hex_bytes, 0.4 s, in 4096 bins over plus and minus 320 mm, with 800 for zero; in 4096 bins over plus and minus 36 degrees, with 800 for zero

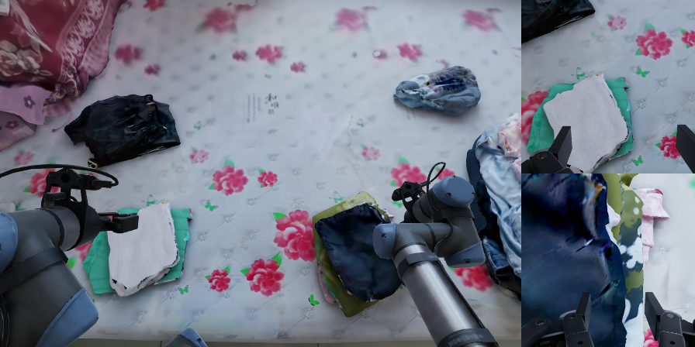R 436 931 295, 0 100 0, 94 0 35, 50. L -318 632 239, 5 88 47, 99 0 -10, 87. Camera 1062, 0 88 48, 100 0 0

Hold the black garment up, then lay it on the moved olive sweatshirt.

80180081C8008008006F080080080080080080000B
